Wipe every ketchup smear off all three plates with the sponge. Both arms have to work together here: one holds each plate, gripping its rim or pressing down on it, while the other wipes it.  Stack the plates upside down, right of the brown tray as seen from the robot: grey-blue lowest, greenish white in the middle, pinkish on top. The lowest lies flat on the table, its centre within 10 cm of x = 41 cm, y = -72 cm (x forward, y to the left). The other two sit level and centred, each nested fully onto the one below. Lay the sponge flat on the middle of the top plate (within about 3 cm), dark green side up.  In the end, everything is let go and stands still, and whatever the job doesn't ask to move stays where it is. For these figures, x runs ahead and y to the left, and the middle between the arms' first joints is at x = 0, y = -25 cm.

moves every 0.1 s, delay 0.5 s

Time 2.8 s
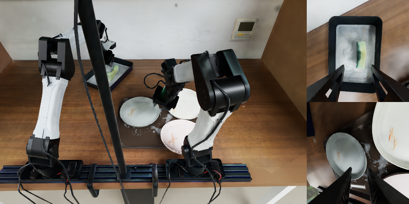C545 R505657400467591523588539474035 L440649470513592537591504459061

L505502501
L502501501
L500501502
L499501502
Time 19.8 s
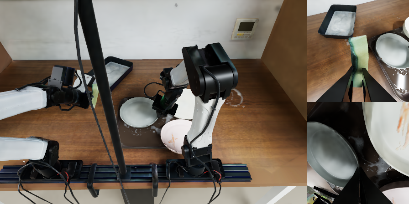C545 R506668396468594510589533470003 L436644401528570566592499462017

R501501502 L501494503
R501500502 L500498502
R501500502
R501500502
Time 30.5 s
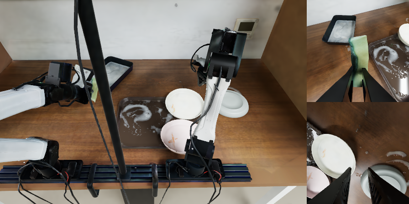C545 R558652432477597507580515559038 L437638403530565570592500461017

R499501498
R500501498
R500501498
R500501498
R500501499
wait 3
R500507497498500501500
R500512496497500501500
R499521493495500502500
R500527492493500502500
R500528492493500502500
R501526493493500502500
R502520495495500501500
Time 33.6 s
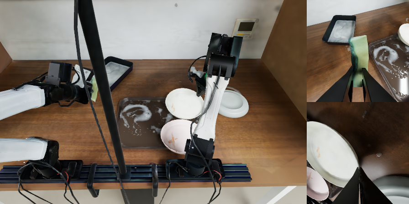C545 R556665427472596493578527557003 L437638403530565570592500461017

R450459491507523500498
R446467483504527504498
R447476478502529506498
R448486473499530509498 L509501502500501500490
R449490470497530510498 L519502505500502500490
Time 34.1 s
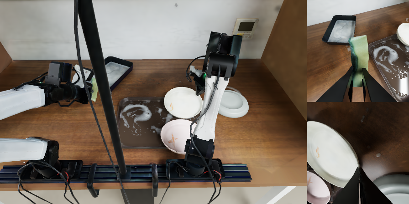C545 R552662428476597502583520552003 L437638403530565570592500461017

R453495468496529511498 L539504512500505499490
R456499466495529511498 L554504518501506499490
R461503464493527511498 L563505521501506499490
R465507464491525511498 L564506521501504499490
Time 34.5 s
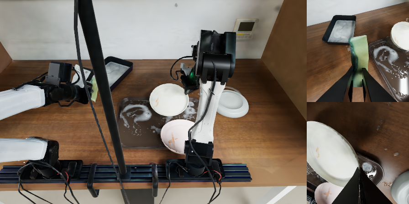C545 R535659421477597510593519532003 L437638404530565570592500461017

R473507470491520509498 L564507522501504499490
R479507476491516507498 L564507522501504499490
R487503485494511504498 L558513520501503499490
R492502489495507502498 L554519518501502499490
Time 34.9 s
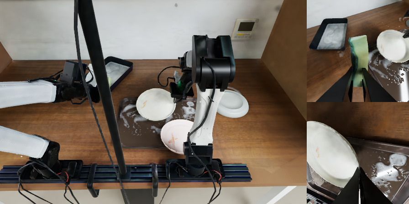C545 R522664409474596510597525506003 L455640409538564567587500451017

R495500491496504501498 L540527513
R496500491497502501498 L529531509
R497500491 L517524505
R498500492 L511517503
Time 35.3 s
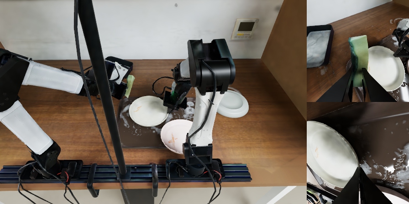C545 R516668401469595506594532487003 L477644417543562565583501444017

R498500492 L507506502
R498500492 L505501502
R498500492 L504500501
R498500493 L504500500
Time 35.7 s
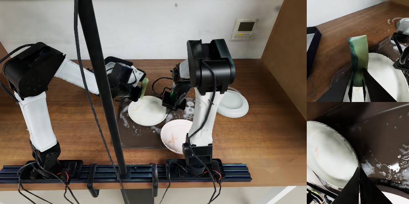C545 R516669401469595506593532483003 L488653420544563564582501443017

R499500493 L503501500
R499500495 L503501499
R500500496 L503501499
R500500497 L502501500
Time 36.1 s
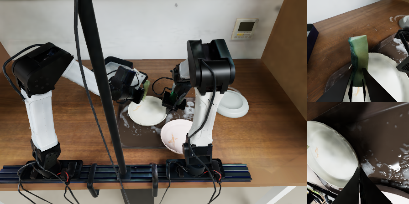C545 R515669401468595505593532483003 L489655421544563565583501444017

R500499498
hold
hold
hold
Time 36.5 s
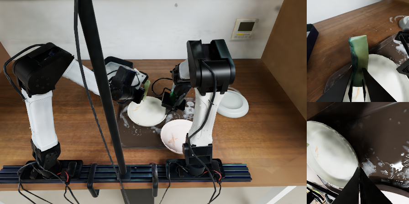C545 R515669400468594505593533483003 L490655421544562565583501444017

L499505498
L498510497
L495522491
L490535485497501502490
L484540478496501504490
L480537476495501504490
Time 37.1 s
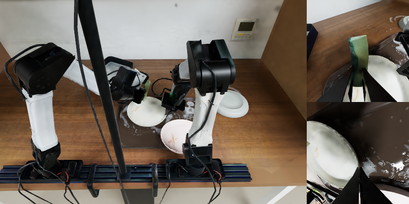C545 R515669400468594505593533483003 L490655421544562565583500444017

L479526474496501503490
L476522471496501504490
L472521465495501505490
R501500502 L470520461494502506490
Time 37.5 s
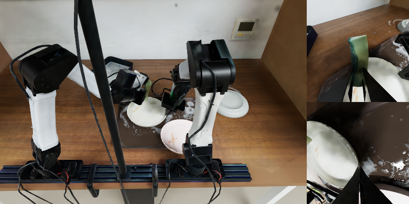C545 R515669400468595504593533483003 L490659421545559567583500444017

R501500502 L471520458494502506490
R501500502 L473521457494503506490
L475521456494504506490
L475521456494504507490
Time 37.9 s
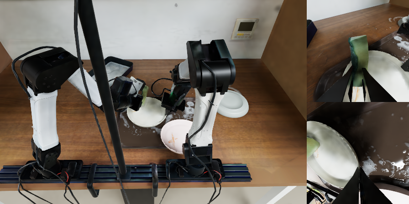C545 R515668399468595504593532484003 L486661415547556568583499444017

L479521465494503507490
L483521475494502506490
L489507490494501506490
L494493499494500506490
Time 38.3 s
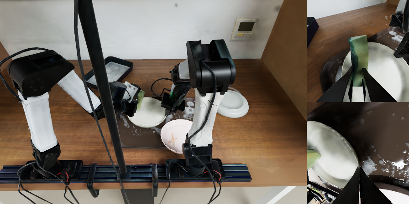C545 R515668399468595504593532484003 L482661407548556567582499442017

L501481511496499504490
L508471522
L516475537501498499490
L521482547502497497490
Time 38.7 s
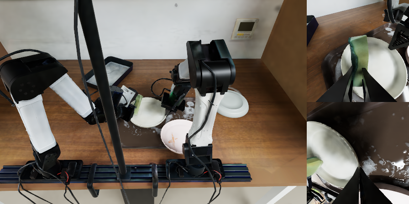C545 R515668399468595504593532484003 L481661403548557566581499441017

L517506540
L508527527497499502490
L497532509497500502490
L492528498
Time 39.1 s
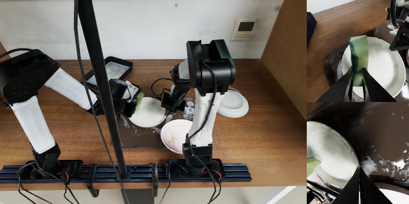C545 R514668399468595504593532483003 L485653411545561565582500443017

L487523489
L480528481497501503490
L475527475495501504490
L473522473495501504490
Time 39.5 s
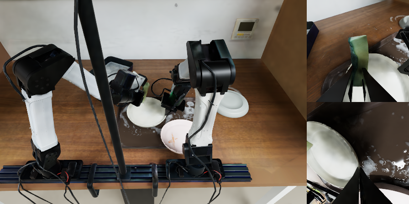C545 R514668399468595504593532483003 L489659420543562566584500446017

L470520468495501505490
L468520464494501506490
L470520461494502506490
L472521459494503506490
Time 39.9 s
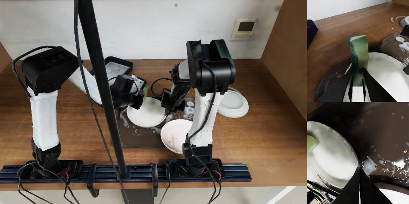C545 R514668399468595504593532483003 L487661419545557569584499446017

L475521457494504506490
L477521456494505506490
L481521465493504506490
L484521473493503506490
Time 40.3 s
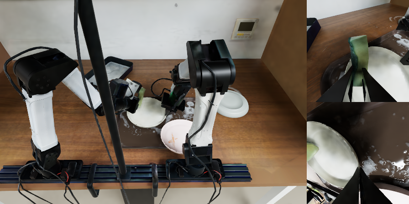C545 R514668399468595504593532484003 L482661413545556569584499446017

L490499488494502506490
L494477496494501506490
L495455505496500503490
L498437516500498499490
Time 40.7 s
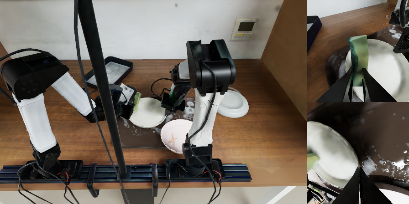C545 R514668399468595504593532485003 L479661405547556568582499443017

L477439515503495496490
L452452510503493496490
L430474499501492499490
L424490490499493501490
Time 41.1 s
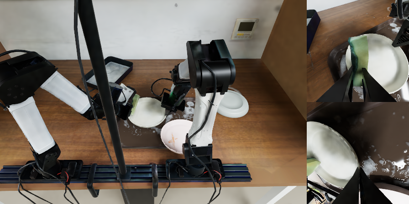C545 R514668399467595504593533483003 L477658402542566562582501443017

L428501484497495502490
L435503484497497502490
L455503485
L472506486498504501490
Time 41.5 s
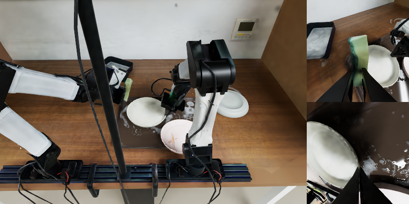C545 R514668399467594504593533482003 L464639409537562569588500453017

L490509487497506501490
L498511488497506501490
L501511489497505501490
L500511489498504501490
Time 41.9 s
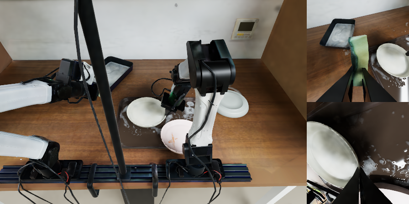C545 R514668399468595504593533482003 L439636407526563573594500466017

L499511490498503501490
L499511490497503500490
L499508493498502500490
L500505495
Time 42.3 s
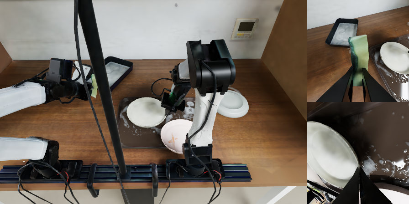C545 R514668399468595504593532483003 L437635406528563572593500463017

L500502497
hold
hold
hold
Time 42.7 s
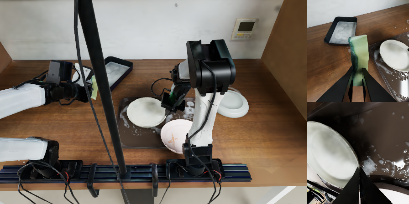C545 R514668399468595504593532483003 L437637404529565571592500462017

hold
R500490506505499500498
R500480511510499500498
R505458526523497499498
